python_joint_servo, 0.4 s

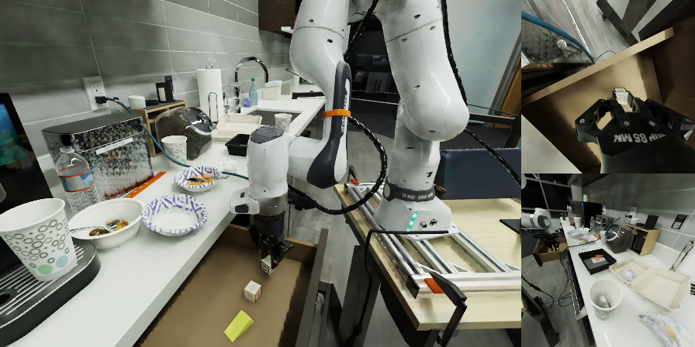R joints -17 22 29 -147 -38 162 2, 398 140 -101, -3 -1 -100, -69 72 2, 30. Camera 426 613 377, -1 -90 -43, -100 1 0
arm.servo_j([-0.303, 0.383, 0.504, -2.560, -0.670, 2.819, 0.035])
arm.gripper.move(0.030)

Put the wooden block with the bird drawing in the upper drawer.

arm.servo_j([-0.226, 0.452, 0.426, -2.496, -0.742, 2.833, 0.110])
arm.gripper.move(0.000)
